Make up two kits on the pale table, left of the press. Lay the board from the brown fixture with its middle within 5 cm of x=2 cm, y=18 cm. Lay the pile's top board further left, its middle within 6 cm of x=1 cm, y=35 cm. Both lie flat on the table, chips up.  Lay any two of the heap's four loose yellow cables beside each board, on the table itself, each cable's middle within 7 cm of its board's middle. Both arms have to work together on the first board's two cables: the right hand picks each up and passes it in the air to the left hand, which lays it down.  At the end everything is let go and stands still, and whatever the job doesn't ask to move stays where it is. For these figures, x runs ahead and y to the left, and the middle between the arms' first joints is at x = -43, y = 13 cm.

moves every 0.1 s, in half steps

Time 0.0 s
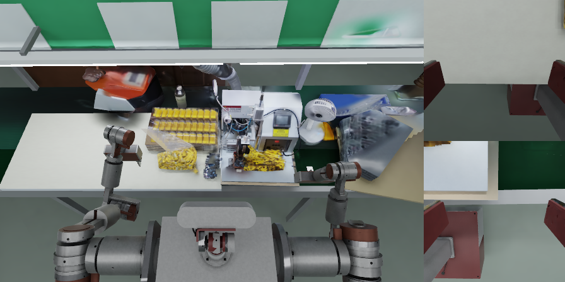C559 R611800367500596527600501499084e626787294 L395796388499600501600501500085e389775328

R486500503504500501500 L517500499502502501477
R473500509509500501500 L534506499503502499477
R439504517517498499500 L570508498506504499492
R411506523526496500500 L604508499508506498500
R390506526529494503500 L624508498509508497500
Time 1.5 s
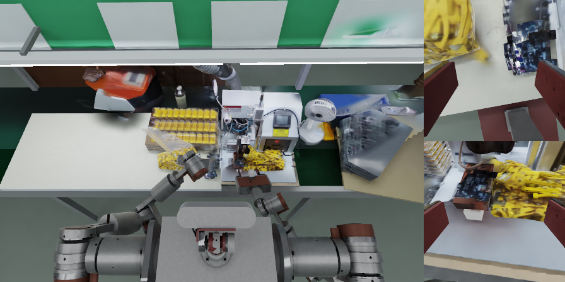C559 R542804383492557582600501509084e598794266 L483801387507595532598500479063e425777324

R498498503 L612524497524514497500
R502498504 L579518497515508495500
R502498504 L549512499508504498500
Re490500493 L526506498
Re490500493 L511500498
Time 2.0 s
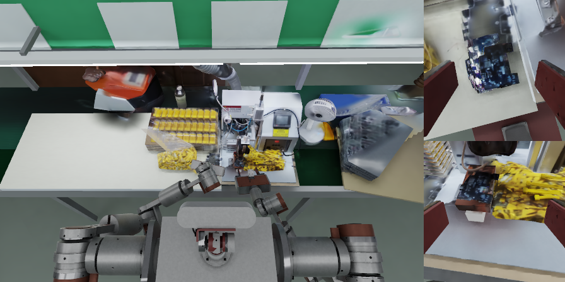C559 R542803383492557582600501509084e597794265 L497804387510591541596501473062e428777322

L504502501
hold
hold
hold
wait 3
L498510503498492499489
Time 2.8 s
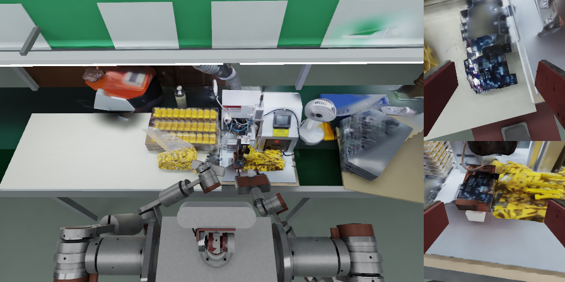C559 R542803383492557582600501509084e597794265 L497805387510591541597501475059e429777322

L497520508496482499489
L498532511493474500500
L500538512493468500500
L500540507494480501500
L502536504e487500508
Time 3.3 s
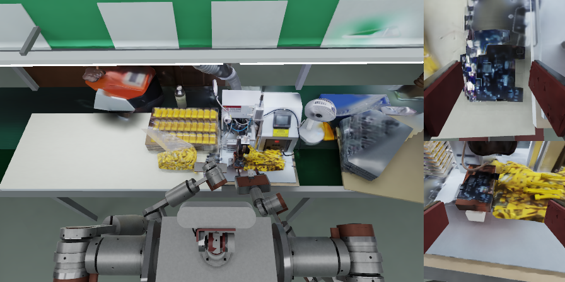C559 R542803383492557582600501509084e597794265 L497814389502593537600500495052e434777320

L500520500e482500510
L497504501
hold
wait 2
L498508503
L497516505502502501500
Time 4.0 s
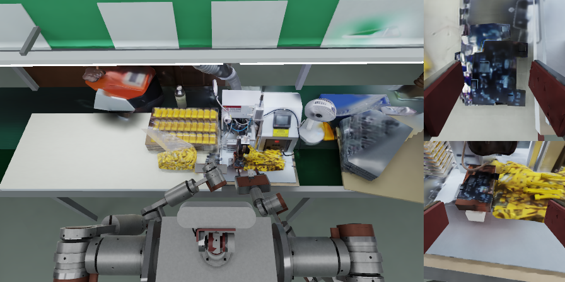C559 R542803383492557582600501509084e597794265 L497816390502593537600500495052e432777321

L498518503
L499516502
L500508500
hold
L500502500500500500483
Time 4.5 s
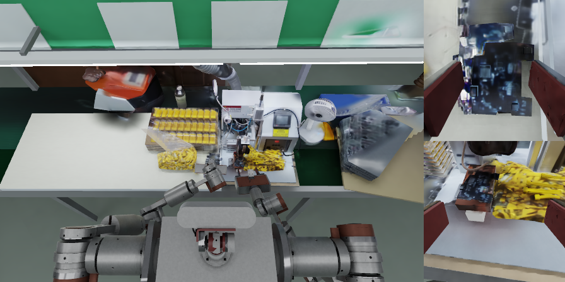C559 R542803383492557582600501509084e597794265 L497819390502593538600500494047e431777321

L500502500500500500483
L500500500500500500494
L500500500498500499494
L498500499500500500494
L500500500500500500505
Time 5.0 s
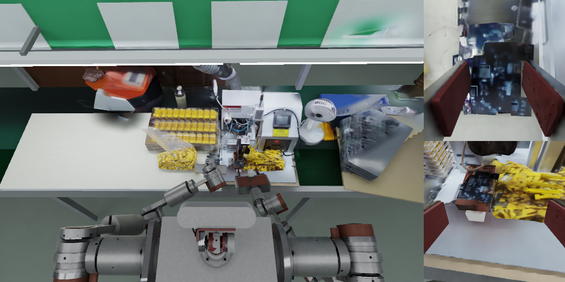C559 R542803383492557582600501509084e597794265 L497819390502593538600500494041e431777321

hold
L499482502
L498468499
L474470495500502500500
L451476491500506500500
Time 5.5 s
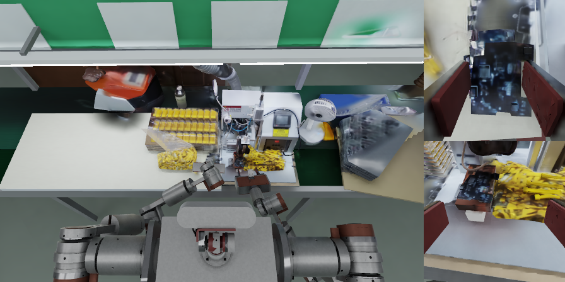C559 R542803383492557582600501509084e597794265 L494813390503592538600499493041e428778321

L411490487500508500500
L381500481500510500500
L365504476499512502500
L365504476499512502500
Re489498491 L365502480500512500500
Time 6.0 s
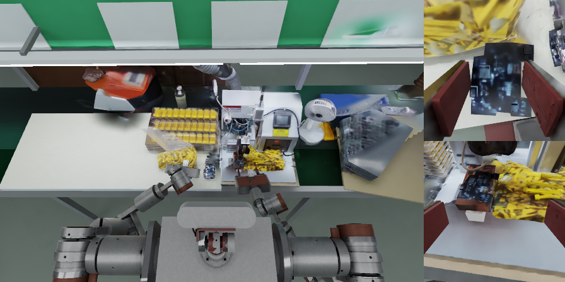C559 R542803383492557582600501509084e596794265 L462812384507592538598500482041e401784315

Re488498490 L366504479500512500500e394516450
R490504512503502499486 L388514484499508502500e415512447
R480506527506506499486 L414526484497506501500
R462510547510512499495 L449540490
R450514561514514500500 L474554495
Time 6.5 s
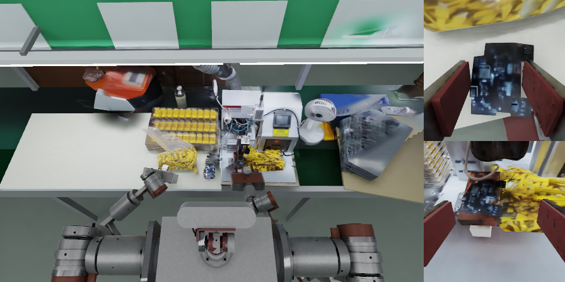C559 R537806391499553585600500502071e588794266 L439819381509593536597500475041e380786304

R466520545507508500500 L489542498
R485522526 L496526499
R496512514 L498512499500500500514
L500502500500500500513
Re508502505 L500500500500500500505
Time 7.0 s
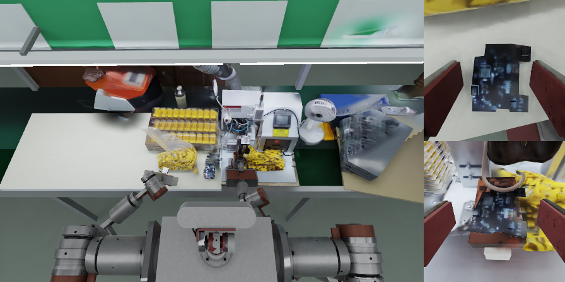C559 R533809396500551586600500500071e583793270 L438824381509593536597500475054e379787301

Re509502504
hold
hold
hold
hold
R499506497502500501500 L500482500
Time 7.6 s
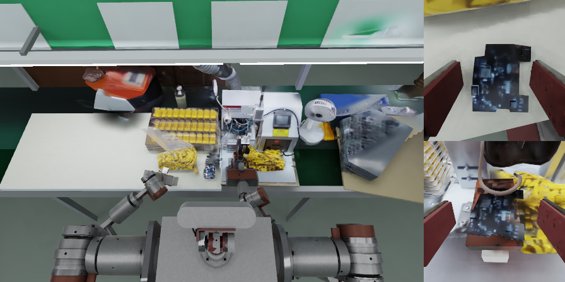C559 R533809396500550586600500500071e584793270 L438823381509593536597500475054e379787302

R499512497 L500462500
R498514499 L500448500496500499500
R498512499 L500442500491502499500
R500508500501500498472 L503422499473504494500
R500504500501500498472 L505408496456506490500
